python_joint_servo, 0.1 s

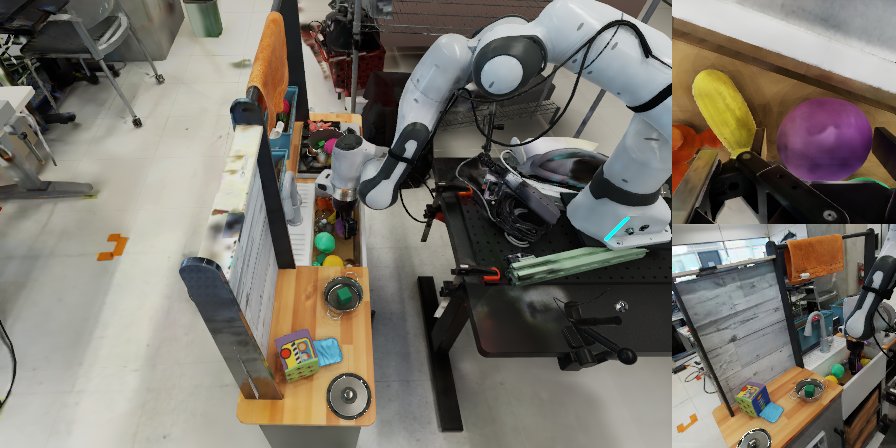R joints -20 73 5 -87 -14 161 -25, 604 -157 -65, 1 -1 -100, -34 94 -1, 85. Camera 620 634 895, 1 -64 -77, -100 -3 1
arm.servo_j([-0.357, 1.270, 0.088, -1.512, -0.246, 2.805, -0.443])
arm.gripper.move(0.085)

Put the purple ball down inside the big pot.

arm.servo_j([-0.358, 1.263, 0.090, -1.523, -0.245, 2.801, -0.443])
